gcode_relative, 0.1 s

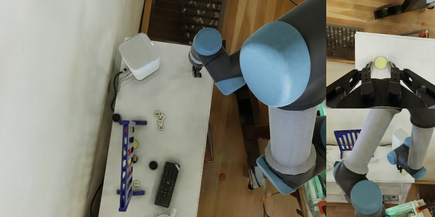R 275 -320 25, 0 -1 -100, 22 98 0, 40. Camera 440 -107 1088, -1 -6 -100, -98 18 0

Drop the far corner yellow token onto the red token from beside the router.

G91 G1 X0.2 Y-0.4 Z-0.1
